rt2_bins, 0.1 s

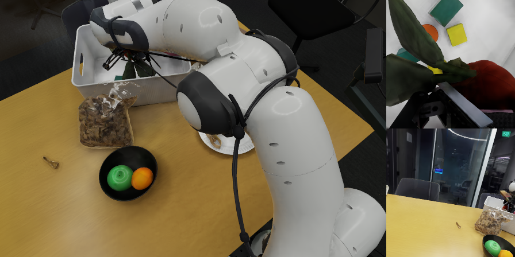R 806 -94 95, 21 -4 -98, 98 -5 21, 64. Camera 127 204 763, 37 -32 -87, -66 -75 0

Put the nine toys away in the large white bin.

0 128 128 127 128 128 128 185
